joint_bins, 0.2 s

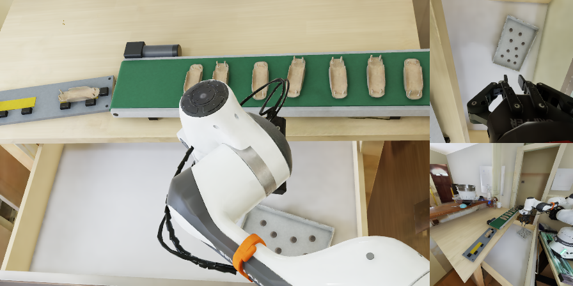R joints -125 80 95 -153 -82 97 -48, 341 -152 -13, -1 0 -100, -97 24 1, 32. Camera -48 -193 848, 52 6 -85, -17 -97 -17

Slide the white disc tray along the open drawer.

119 129 120 127 121 131 123 91
